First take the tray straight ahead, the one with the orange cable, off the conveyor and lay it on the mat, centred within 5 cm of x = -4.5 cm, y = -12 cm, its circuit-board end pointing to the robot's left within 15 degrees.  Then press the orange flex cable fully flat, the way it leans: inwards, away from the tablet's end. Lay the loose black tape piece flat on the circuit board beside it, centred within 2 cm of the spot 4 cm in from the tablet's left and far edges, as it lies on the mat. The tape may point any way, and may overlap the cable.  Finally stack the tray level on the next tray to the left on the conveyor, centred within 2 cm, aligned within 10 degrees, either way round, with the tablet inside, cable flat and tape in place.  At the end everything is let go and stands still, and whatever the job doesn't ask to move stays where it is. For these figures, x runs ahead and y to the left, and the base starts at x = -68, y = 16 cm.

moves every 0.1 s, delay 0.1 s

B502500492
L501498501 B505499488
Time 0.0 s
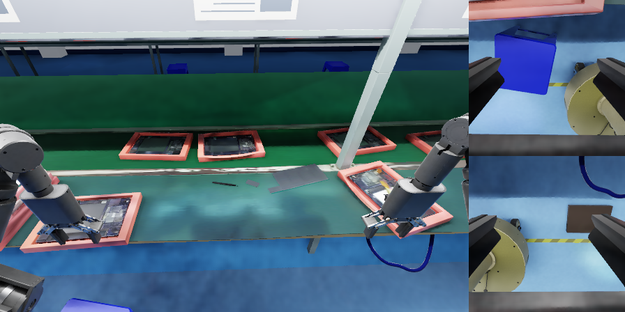C538 R602645336499600502600501502078e627609294 L391648338500600499600500501078e375613297 E500537

L501498501 B508499484
B509499481
L501498500 B510499480
L501498500 B510499479
B510499479
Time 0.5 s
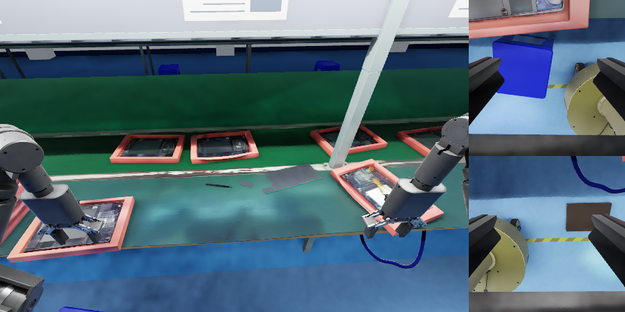C538 R604644338499600502600501503078e629608296 L393647337500600499600500502078e377613295 E500537

B510499480
B510499479
B510499479
B510499479
B510499480
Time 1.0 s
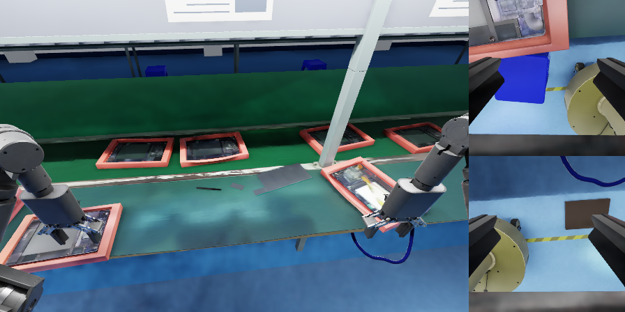C538 R603643339499600502600501504078e629608298 L393646337500600499600500503078e377612295 E500537

B510498480
B510498480
B510498479
B510499479
B510499479
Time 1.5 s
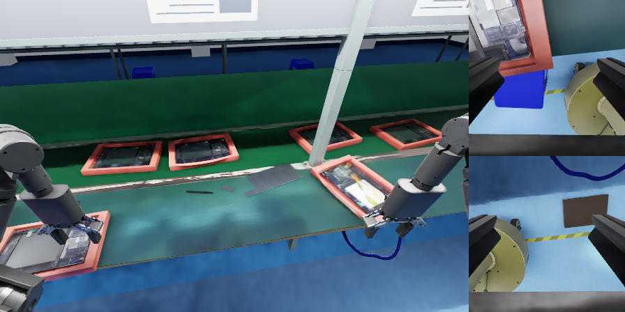C538 R605644338499600502600501503078e630608297 L394647338500600499600500502078e378612296 E500537

B510499479
B510499480
B510499479
B510499479
B510499479
